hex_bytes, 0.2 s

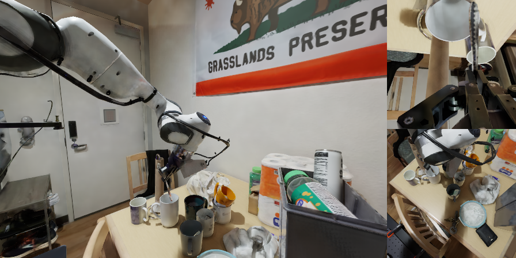R -128 306 667, -48 81 34, -62 -4 -79, 8. Camera 534, 0 12 99, 100 0 0

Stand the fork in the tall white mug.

8037DE8258077B97F3FF6
